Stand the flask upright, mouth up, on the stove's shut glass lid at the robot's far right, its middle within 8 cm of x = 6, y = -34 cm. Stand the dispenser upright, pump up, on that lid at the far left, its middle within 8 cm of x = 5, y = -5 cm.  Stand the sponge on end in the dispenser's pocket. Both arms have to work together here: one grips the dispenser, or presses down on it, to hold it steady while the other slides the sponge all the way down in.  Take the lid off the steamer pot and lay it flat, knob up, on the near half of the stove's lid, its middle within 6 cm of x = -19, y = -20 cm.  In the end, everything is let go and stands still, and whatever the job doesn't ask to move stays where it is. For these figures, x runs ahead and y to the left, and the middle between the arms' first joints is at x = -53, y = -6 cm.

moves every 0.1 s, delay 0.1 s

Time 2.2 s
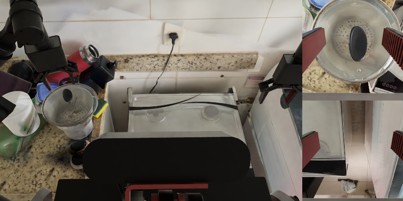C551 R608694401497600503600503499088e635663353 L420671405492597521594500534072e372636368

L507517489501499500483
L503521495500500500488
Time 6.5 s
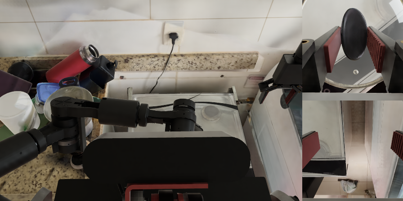C551 R608694401497600503600503499088e635663353 L533728373515597519575501434033e439643355

L501521501e501496502
L500513501
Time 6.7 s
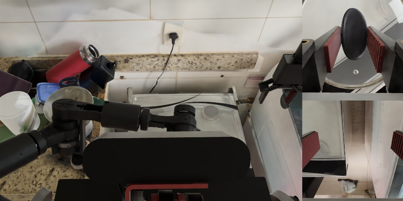C551 R608694401497600503600503499088e635663353 L534734373516597518575501433033e440644355

L500509502
L500510500
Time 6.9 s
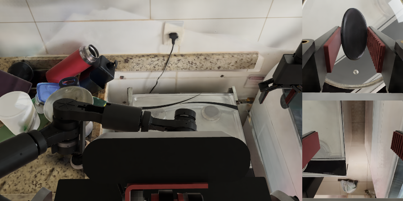C551 R608694401497600503600503499088e635663353 L535736372516597518574501433033e440643354

L500506500e500496502
Le500494504
